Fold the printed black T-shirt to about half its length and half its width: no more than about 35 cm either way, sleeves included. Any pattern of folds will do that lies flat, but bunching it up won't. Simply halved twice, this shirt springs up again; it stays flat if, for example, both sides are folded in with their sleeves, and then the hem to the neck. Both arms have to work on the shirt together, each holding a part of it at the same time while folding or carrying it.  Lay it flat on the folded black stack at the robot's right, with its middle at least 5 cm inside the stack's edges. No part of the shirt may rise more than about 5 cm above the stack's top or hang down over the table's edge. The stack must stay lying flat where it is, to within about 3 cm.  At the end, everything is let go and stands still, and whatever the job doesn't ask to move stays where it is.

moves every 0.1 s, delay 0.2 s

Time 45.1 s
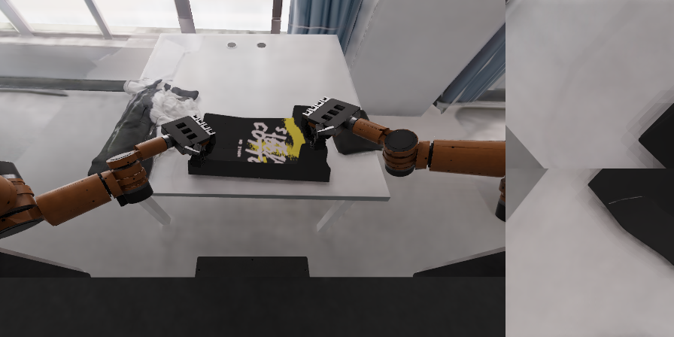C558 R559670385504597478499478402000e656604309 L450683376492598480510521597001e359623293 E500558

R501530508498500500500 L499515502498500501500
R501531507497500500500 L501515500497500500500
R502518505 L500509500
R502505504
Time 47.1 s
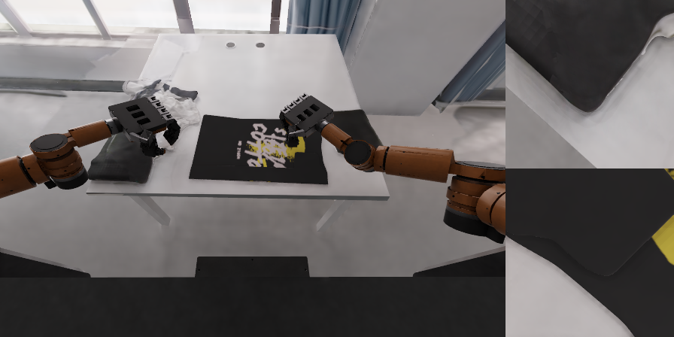C558 R538671397505600503492504400046e632612311 L417653371493599490517511598047e319600292 E500558

R495499501 L486498499502501503500e492495494
L496501500
hold
hold
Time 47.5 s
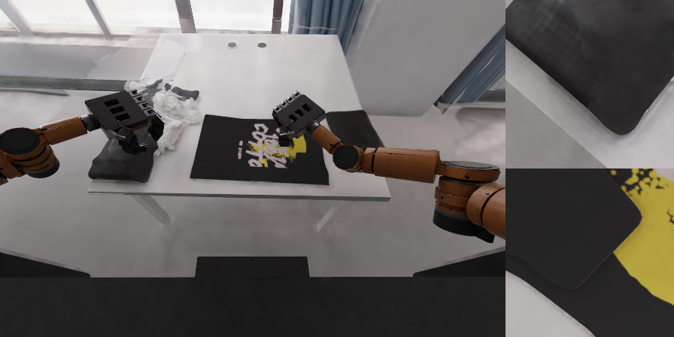C558 R534670398505600508492508401046e626612311 L411649370493599492518509598047e313596288 E500558

B505498500
B509496500
B514493500
B518492500
B519491500
B520490500
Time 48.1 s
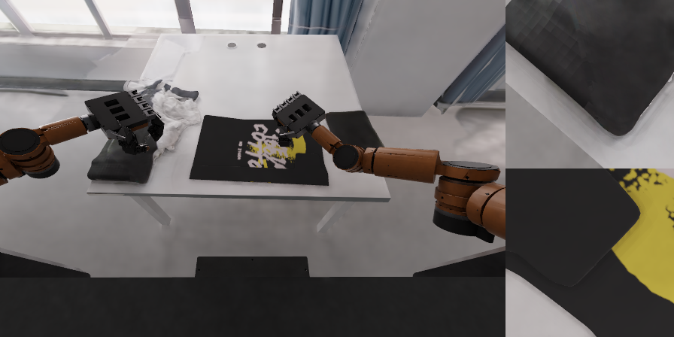C558 R534670399505600508492508401046e627612312 L411649371493599492518509598047e313597289 E500558

B520490500
B520490500
B520490500
B520490500
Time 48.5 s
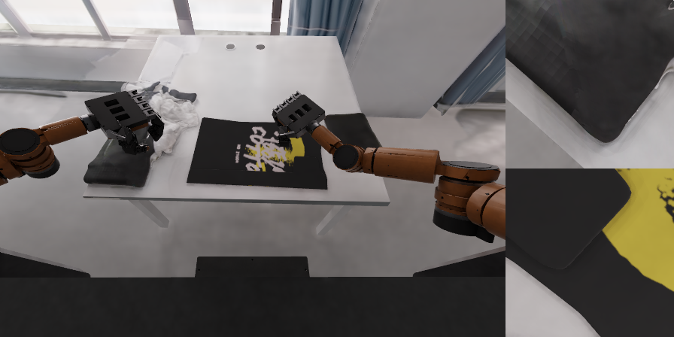C558 R532671399505600508493508401046e624613313 L409650371493599492518509598047e311598288 E500558

B520490500
B520491500
B519491500
B519491500
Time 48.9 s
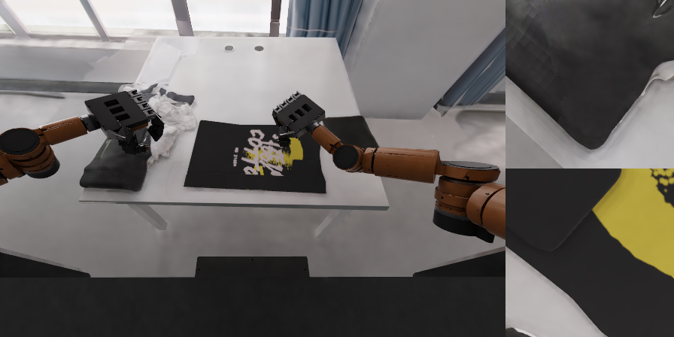C558 R533672399505600508492508401046e625613312 L410650371493599492518509598047e312598289 E500558

B519490500
B520490500
B520490500
B520490500
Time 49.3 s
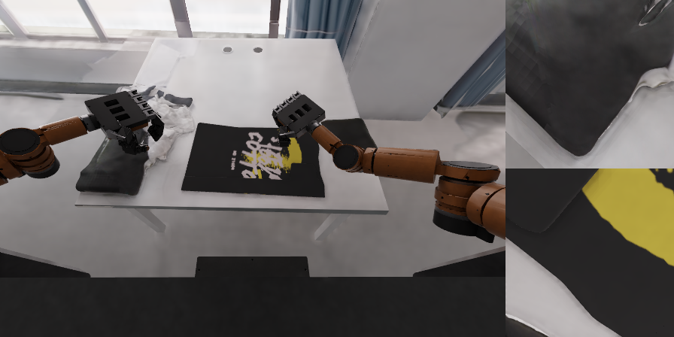C558 R538670402505600508493508401046e631611315 L415648373493599492518509598047e317596290 E500558

B520490500
B520490500
B520490500
B520491500
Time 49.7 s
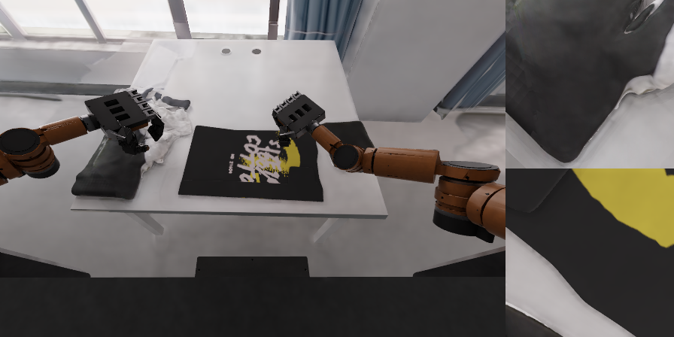C558 R536672400505600508493508401046e629614314 L413650372493599492518509598047e316598289 E500558

B520491500
B520491500
B519490500
B519490500
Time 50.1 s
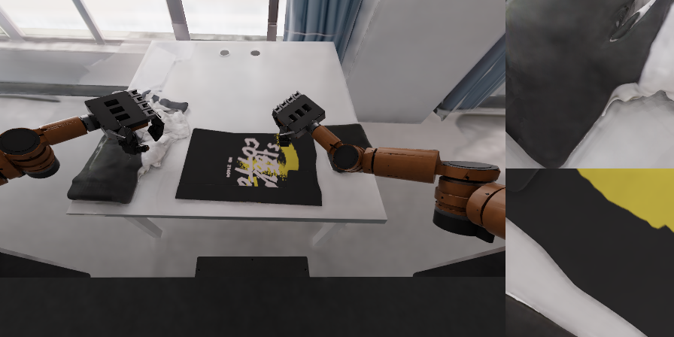C558 R534673401505600508493508401046e628615315 L412651371493599492517509598047e315599288 E500558

B519490500
B520490500
B520490500
B520490500
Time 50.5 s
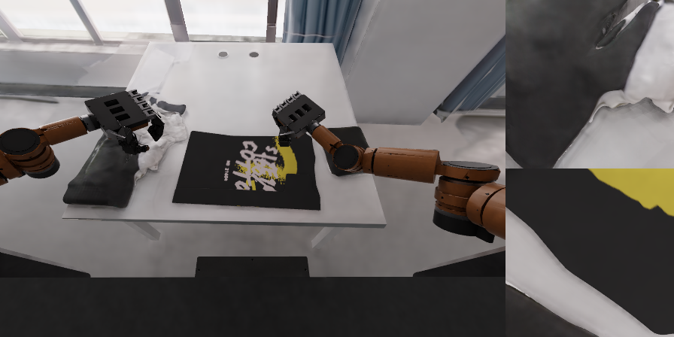C558 R539669399505600508492508401046e631611312 L415647372493599492519509598047e317595290 E500558

B520490500
B520491500
B520491500
B520491500
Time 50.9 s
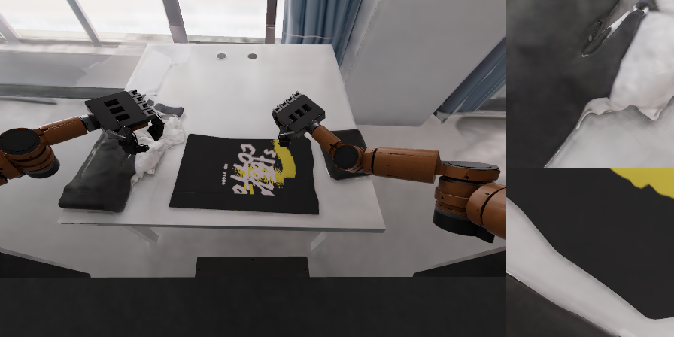C558 R534670399505600508493508401046e627612312 L411649371493599492518509598047e314597288 E500558

B520490500
B520490500
B519490500
B519490500
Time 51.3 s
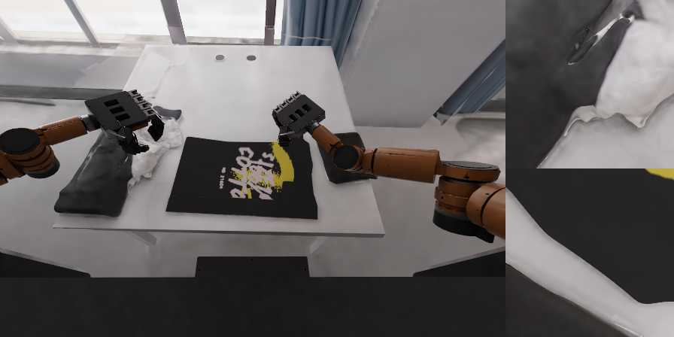C558 R533669401505600508492508401046e626611314 L410648373493599492518509598047e312596291 E500558

B519490500
B520491500
B520491500
B520491500
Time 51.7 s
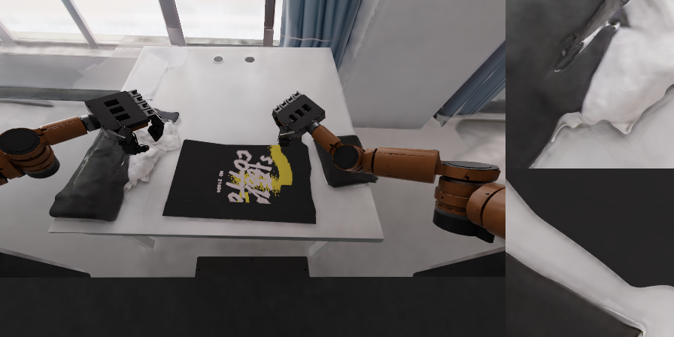C559 R532672403505600508493508401046e625614316 L410651374493599492518509598047e312598291 E500558

B520490500
B520490500
B520490500
B520490500
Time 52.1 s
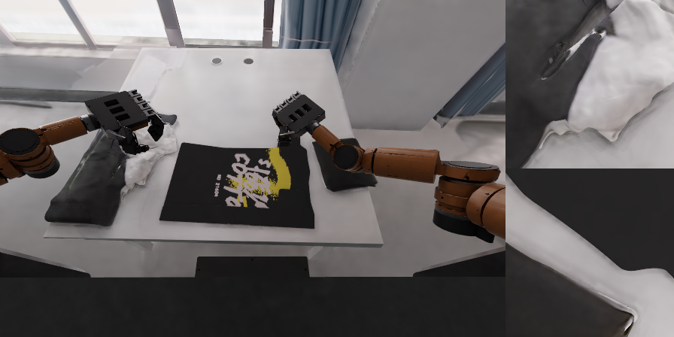C559 R537673400505600508493508401046e630615314 L414651371493599492518509598046e317599288 E500558

B520490500
B520490500
B520490500
B519491500
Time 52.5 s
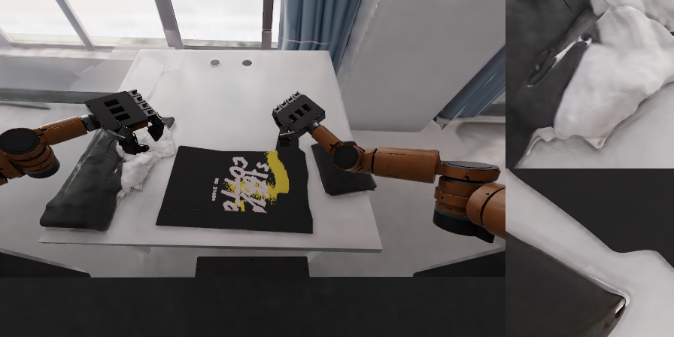C558 R534669403505600508493508401046e627611317 L411647373493599492517509598046e314595290 E500558

B519491500
B519491500
B520490500
B520490500
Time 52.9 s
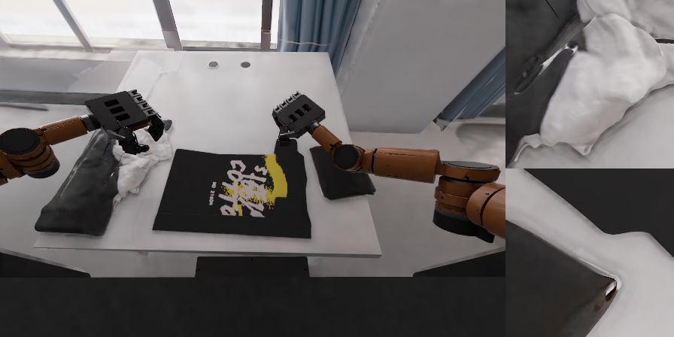C558 R528670401505600508493508401046e621611314 L405648372493599492518509598046e308596290 E500558

B520490500
B520490500
B520490500
B520490500
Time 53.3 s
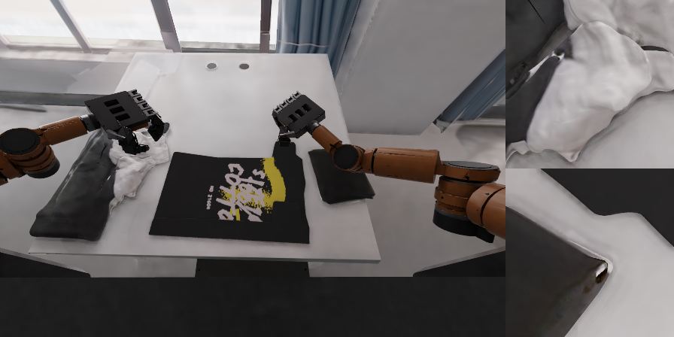C558 R531670401505600508492508401046e623612313 L407649373493599492519509598046e309596291 E500558

B520490500
B515493500
B511495500
B506497500
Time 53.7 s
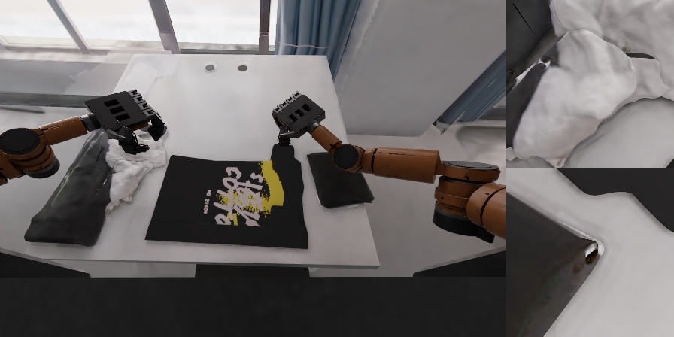C558 R536669403505600508493508401046e628611315 L413648374493599492518509598046e315595291 E500558

hold
hold
R500507500e500508499 L500507500e500507500
R500514500e500515499 L500514500e500514500
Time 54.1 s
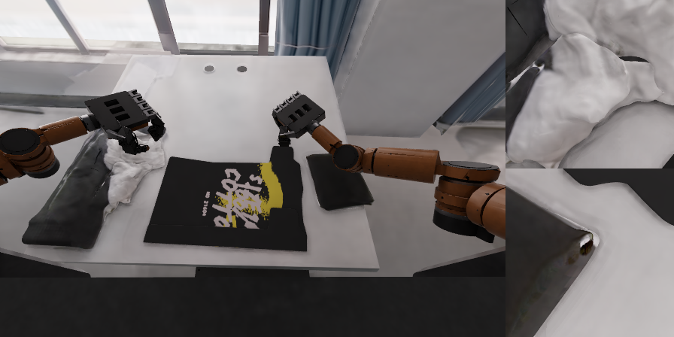C558 R531667397505600508492508401046e624610310 L408645369493599492518509598046e310594287 E500558

R500518499e500518500 L500518500e500518500
R500518500e500518500 L500518500e500518500
R501518500e500518500 L499518501e500517500
R501512500e500512500 L500512501e500511500
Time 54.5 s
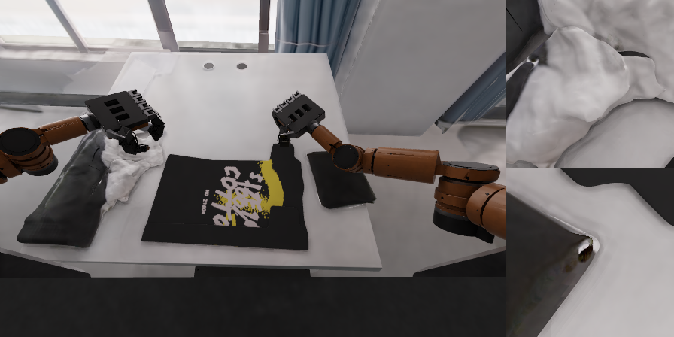C558 R534670399505600508493508401046e627612312 L411648371493599492518509598046e313596288 E500558

R500506500e499505500 L501506500e500505500
R500503500e499503500 L500503500e500503500
R500503500e500504500 L500503499e499503500
R500503500e501504501 L501503499e499503501
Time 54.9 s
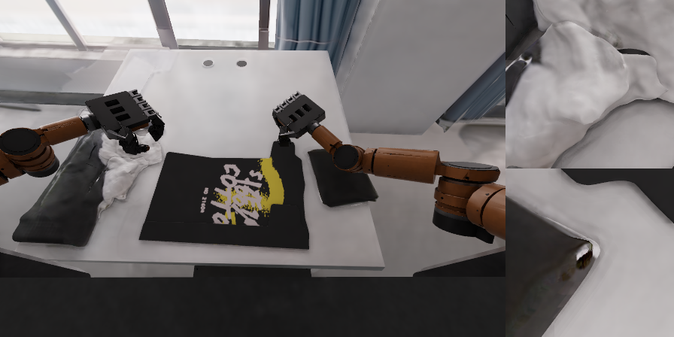C558 R534671398505600508493508401046e626613311 L410650370492599493518509598046e313598287 E500558

R500503500e501505501 L501503500e498503502
R500503500e502506501 L500502500e498503502
R500503500e502506502 L500502499e497503502
R500503500e502506502 L499504500e498504501
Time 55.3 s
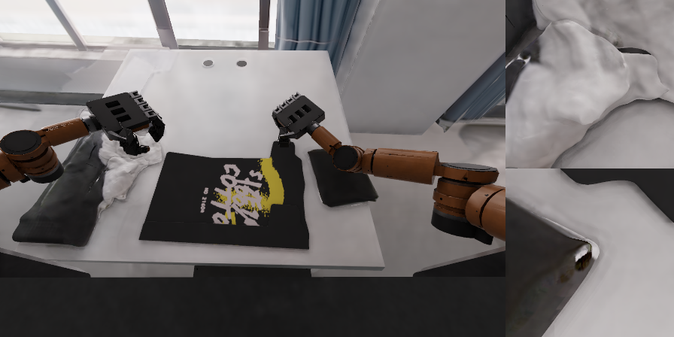C558 R534672398505600508493508401046e625614310 L411650370493599492518509598046e314599287 E500558

R500503500e502505501 L500503500e499504502
R501504500e502506502 L501503500e498503503
R501503500e503506502 L501503500e497504503
R500503500e501506501 L499504501e498504502
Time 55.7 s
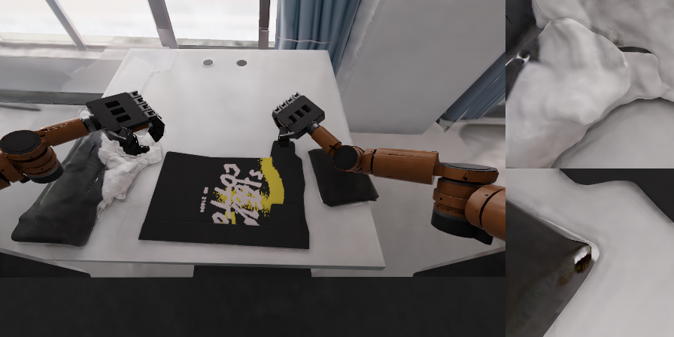C558 R534672398505600508493508401046e625614310 L411651370493599492518509598046e314599287 E500558

R500503500e501506501 L500503500e498504502
R500503500e502506502 L501503499e497503502
R500503500e502506503 L500503500e497503503
R500504500e502506501 L499504501e498504502
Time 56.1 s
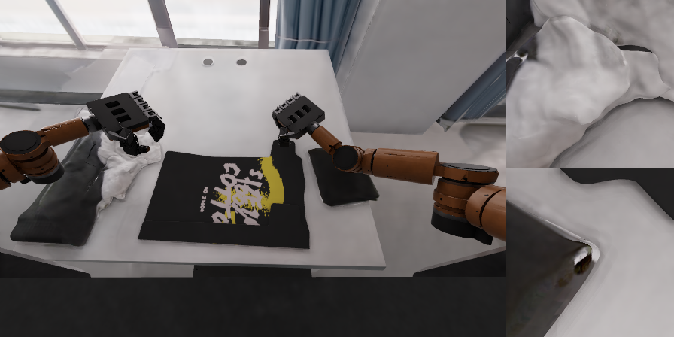C558 R529672401505600508493508401046e622614314 L406651372494599492517509598046e310599288 E500558

R500503500e501506501 L501503499e498503502
R500503500e502506502 L500502500e497503503
R500502500e503505503 Le497502503
Re502504501 L499502501e498502502
